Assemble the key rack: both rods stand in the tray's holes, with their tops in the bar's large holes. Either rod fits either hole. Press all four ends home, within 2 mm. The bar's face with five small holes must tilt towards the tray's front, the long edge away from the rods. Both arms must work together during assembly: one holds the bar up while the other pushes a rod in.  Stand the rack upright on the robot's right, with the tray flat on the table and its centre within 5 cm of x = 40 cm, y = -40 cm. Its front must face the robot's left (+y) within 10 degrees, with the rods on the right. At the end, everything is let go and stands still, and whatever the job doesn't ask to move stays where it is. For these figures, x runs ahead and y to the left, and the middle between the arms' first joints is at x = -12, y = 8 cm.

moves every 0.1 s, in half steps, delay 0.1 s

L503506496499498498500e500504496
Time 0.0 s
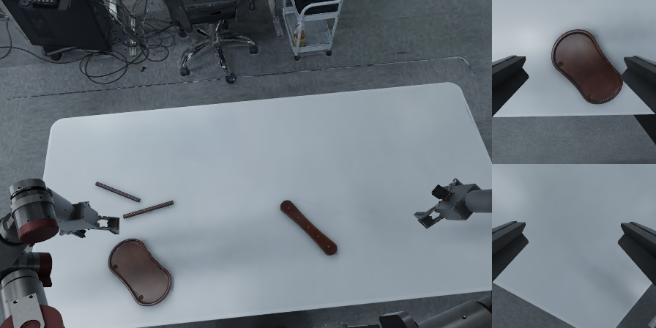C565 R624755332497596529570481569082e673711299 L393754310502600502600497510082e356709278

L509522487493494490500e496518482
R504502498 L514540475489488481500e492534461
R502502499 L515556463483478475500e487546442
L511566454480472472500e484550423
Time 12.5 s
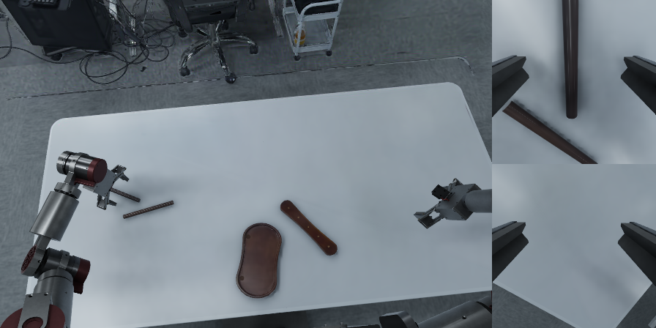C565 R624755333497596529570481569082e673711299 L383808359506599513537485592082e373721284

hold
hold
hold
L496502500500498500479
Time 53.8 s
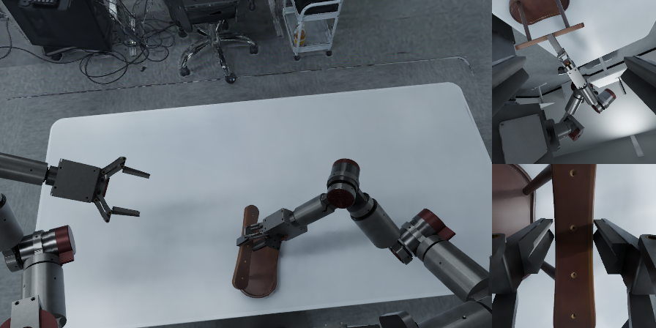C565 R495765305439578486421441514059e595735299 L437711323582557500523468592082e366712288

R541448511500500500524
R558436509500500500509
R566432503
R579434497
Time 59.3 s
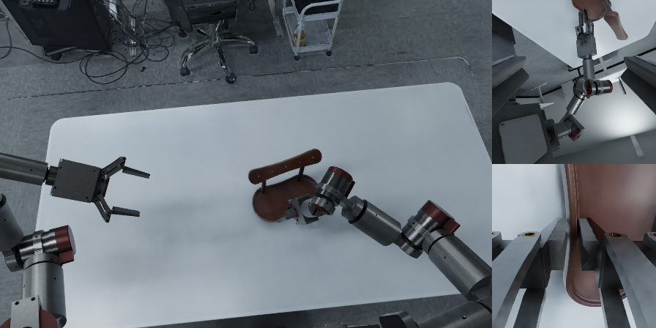C565 R535804344491596526472473592011e601735302 L437711323582557500523468592082e366712288

R528500531500528500491e496496502
R512500512502510499491e498498501
R504500503
hold
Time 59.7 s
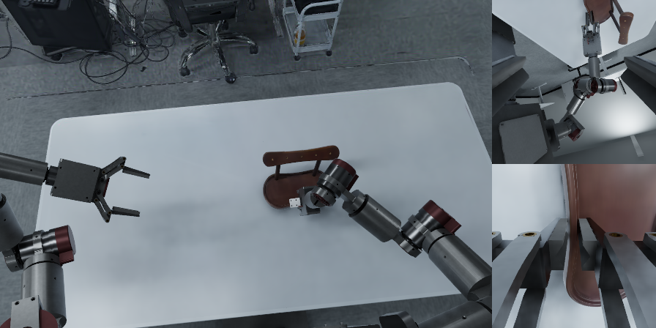C565 R540804349496596527489473596011e601735302 L437711323582557500523468592082e366712288

hold
hold
R508500512500508500491e500496504
R533498540500526500491e501492511
R569496573500550500491e504486518
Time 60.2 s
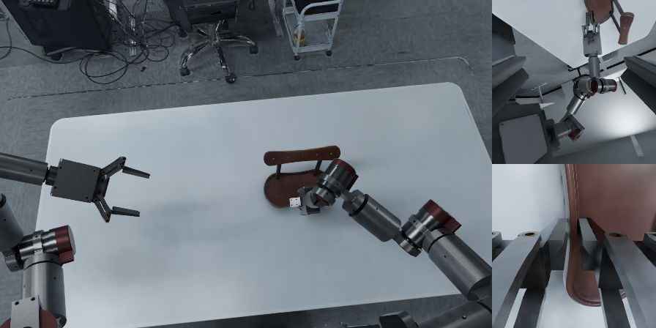C565 R541804351498596527494472596011e601734303 L437711323582557500523468592082e366712288

R603494596501570502491e511480526
R630492606503584501491e516476532
R651492599503594501491e516470537
R658490581503596501491e518466536
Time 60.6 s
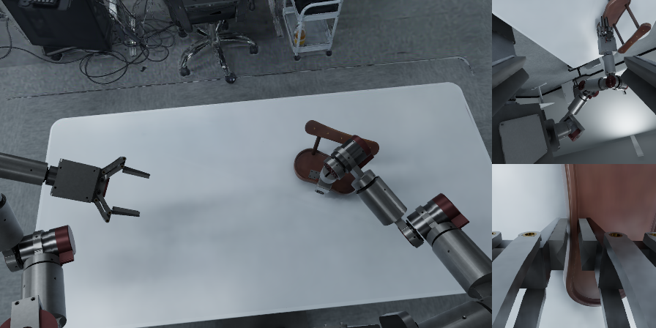C565 R564803370512596525545472585011e603730308 L437711323582557500523468592082e366712288

R655492557500596500491e518464536
R645494536500590500491e518464536
R624496517500578500491e519468531
R601500502497566499491e517470525
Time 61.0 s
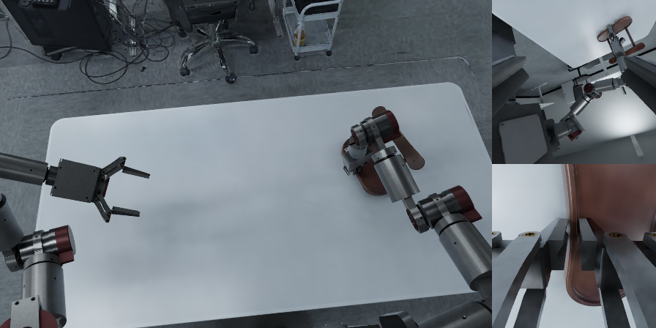C565 R594803380525596512589473537011e606723315 L437711323582557500523468592082e366712288

R572498496497548499491e512474521
R539496498499528498491e508484512
R515498499500510500491e503494505
hold
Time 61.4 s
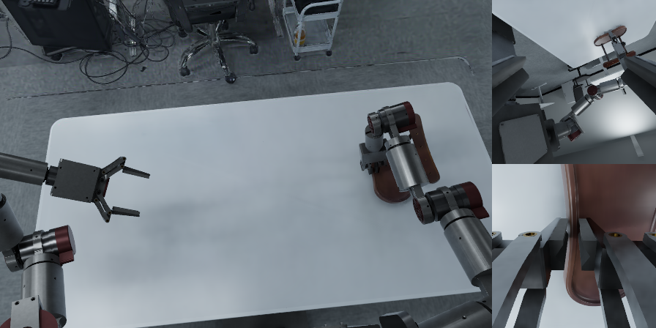C565 R607803379527596503596472509011e608719318 L437711323582557500523468592082e366712288

hold
hold
hold
R502512499
R500524500
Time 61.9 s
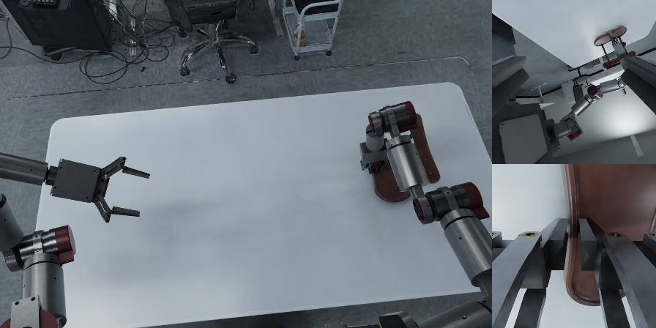C565 R607803380527596503596473509010e608719318 L437711323582557500523468592082e366712288

R499522498
R500510500500500500540
R500502500500500500540
R498496501500500500540
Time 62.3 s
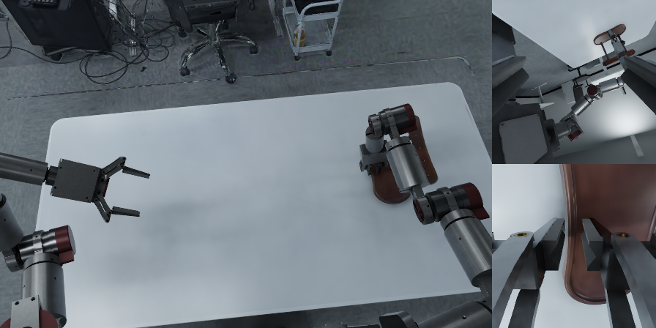C565 R608806380527596503596473508027e609719318 L437711323582557500523468592082e366712288

R497494499500500500540
R493474499500500500532
R486454498500500500520
R478430500500500500506
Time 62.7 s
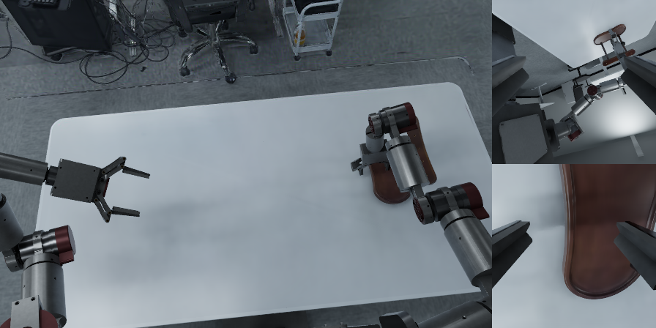C565 R607802379527596503596472508079e608719318 L437711323582557500523468592082e366712288

R472414498
R482444500
R494484501e486496498
Re489500496
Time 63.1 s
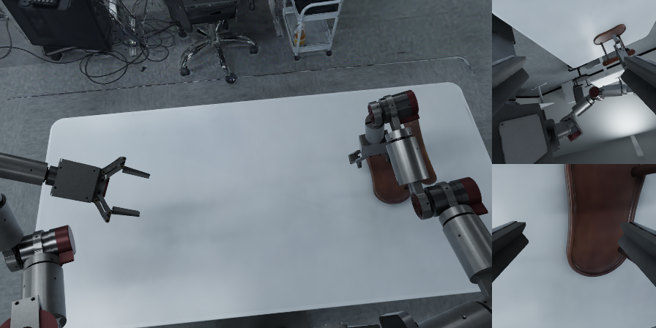C565 R603789379527596503596472508082e606716320 L437711323582557500523468592082e366712288

hold
hold
hold
hold
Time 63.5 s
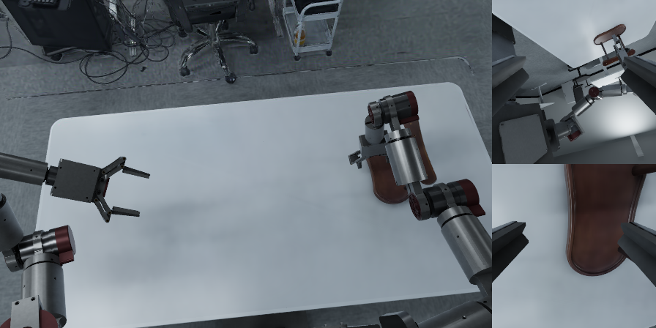C565 R603790379527596503596472508082e605716320 L437711323582557500523468592082e366712288

hold
hold
hold
hold
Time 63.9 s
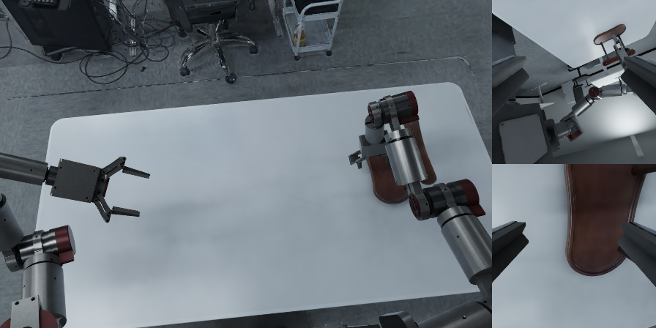C565 R603790379528596503596472508082e605716320 L437711323582557500523468592082e366712288

hold
hold
hold
hold
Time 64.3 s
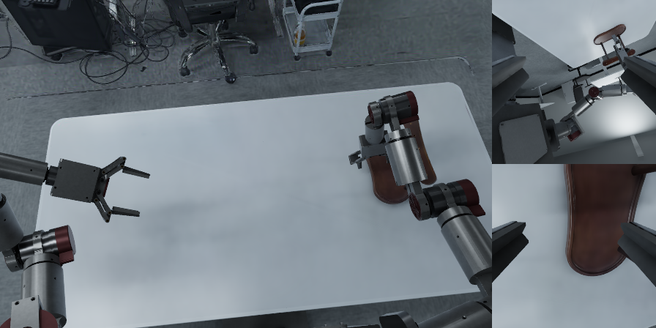C565 R603790379528596503596472508082e605716320 L437711323582557500523468592082e366712288

hold
hold
hold
hold
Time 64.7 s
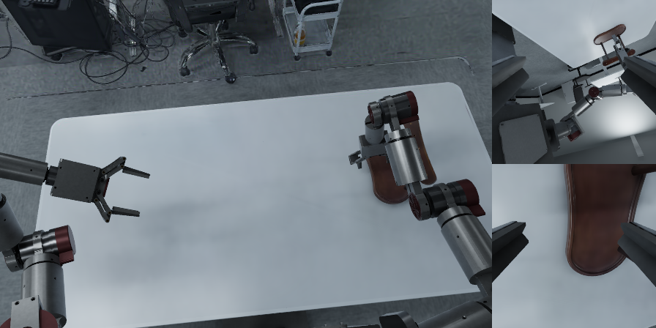C565 R603790379528596503596472508082e605716320 L437711323582557500523468592082e366712288

done
